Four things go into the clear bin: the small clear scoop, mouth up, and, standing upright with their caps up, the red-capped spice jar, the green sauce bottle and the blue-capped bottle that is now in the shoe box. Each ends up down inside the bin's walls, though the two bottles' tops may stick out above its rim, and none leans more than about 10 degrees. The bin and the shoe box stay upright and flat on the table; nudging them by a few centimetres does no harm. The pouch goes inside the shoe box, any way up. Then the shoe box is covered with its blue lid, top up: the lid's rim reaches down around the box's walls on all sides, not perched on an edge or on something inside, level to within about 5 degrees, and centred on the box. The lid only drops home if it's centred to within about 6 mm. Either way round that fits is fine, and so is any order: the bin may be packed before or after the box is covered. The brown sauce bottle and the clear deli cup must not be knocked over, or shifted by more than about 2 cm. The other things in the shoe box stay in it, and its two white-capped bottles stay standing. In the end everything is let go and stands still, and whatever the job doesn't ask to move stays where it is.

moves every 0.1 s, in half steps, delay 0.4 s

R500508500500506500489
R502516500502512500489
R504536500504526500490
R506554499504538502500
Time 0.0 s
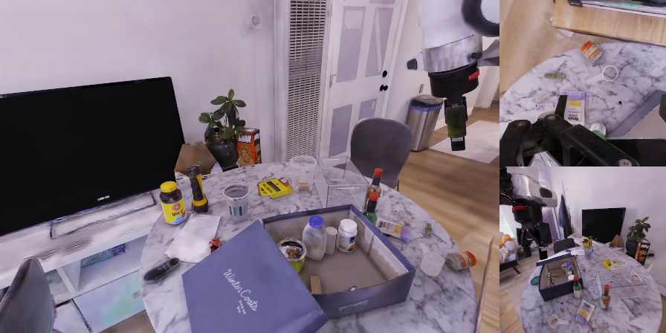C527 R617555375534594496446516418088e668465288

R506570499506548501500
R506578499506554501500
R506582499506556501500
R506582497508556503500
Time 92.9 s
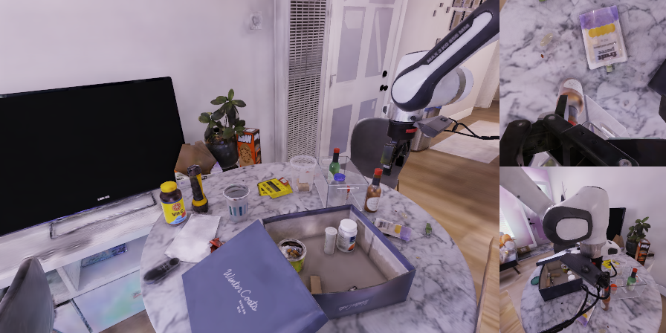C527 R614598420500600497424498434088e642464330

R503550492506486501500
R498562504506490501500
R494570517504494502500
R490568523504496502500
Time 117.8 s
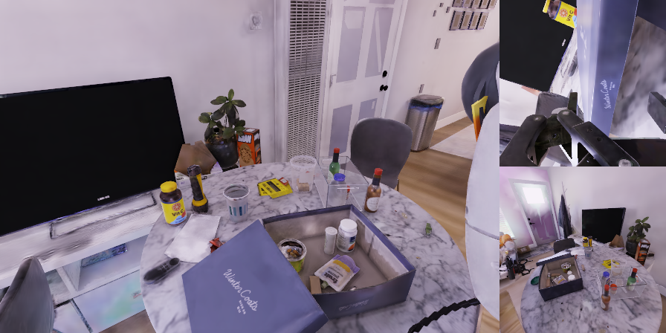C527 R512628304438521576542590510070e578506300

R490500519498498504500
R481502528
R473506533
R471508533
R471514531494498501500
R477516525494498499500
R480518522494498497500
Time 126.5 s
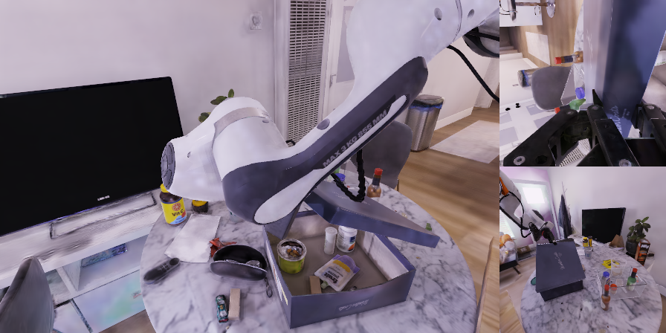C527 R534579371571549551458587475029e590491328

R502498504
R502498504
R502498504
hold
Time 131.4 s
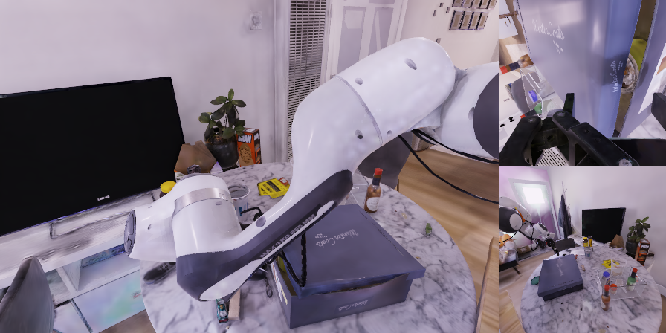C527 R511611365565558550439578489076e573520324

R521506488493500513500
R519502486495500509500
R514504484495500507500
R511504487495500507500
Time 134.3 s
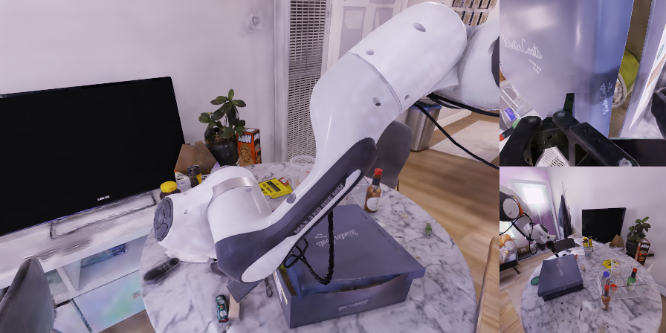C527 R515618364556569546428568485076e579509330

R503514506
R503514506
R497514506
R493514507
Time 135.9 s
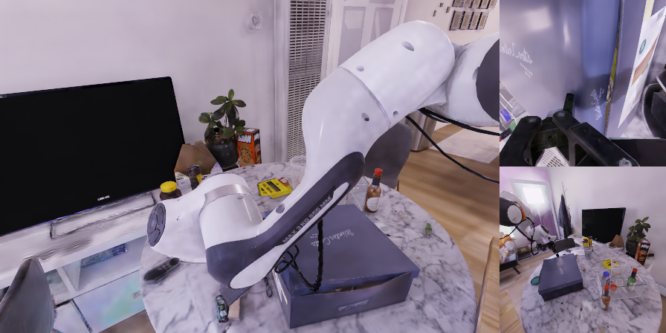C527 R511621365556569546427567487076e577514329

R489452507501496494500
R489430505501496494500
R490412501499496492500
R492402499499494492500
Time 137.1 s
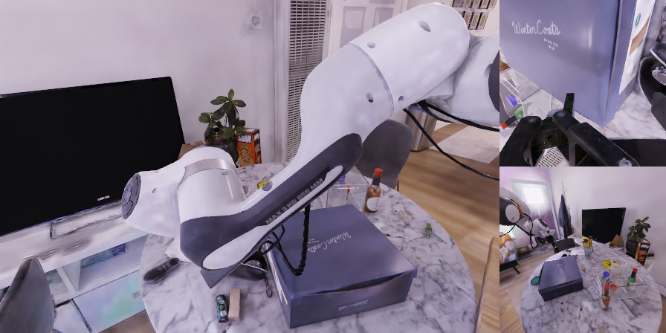C527 R504607365554570547426566487076e576513326

R508488499499498494500
R506490499
R502492502
R500494502
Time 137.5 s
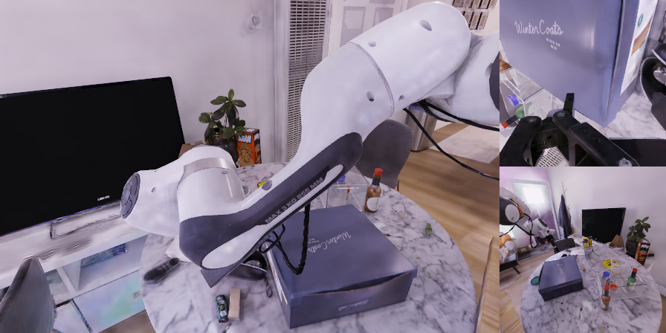C527 R504607364554570547426566487076e576513326

hold
hold
hold
hold
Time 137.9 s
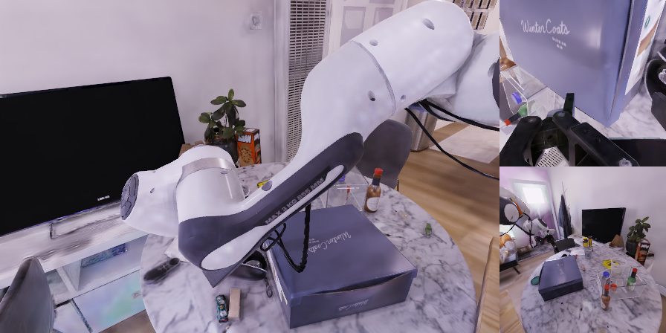C527 R505606364556569547428568486076e576512326

hold
hold
hold
hold
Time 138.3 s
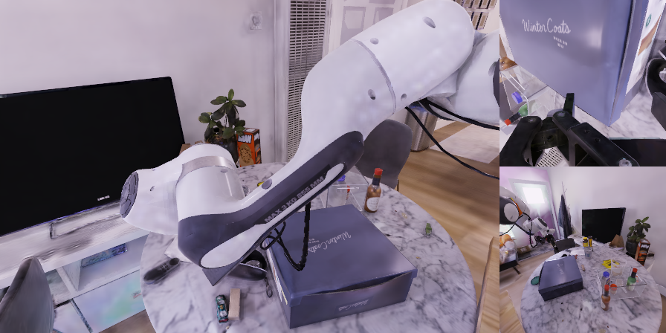C527 R505605365556569547428568486076e576512326

hold
hold
hold
hold
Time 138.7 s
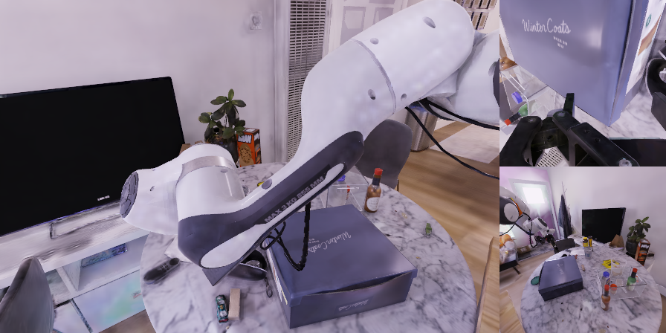C527 R505605365556569547428568486076e576512326

hold
hold
hold
hold
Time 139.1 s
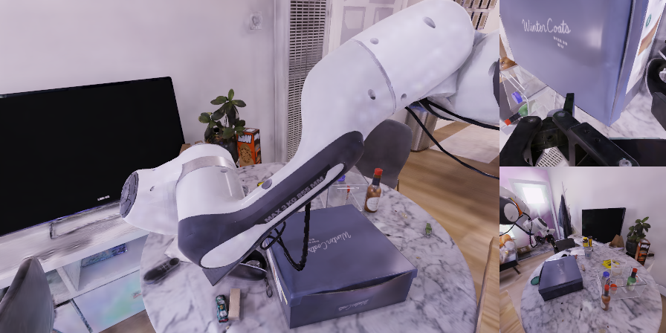C527 R505605365556569547428568486076e576512326

done
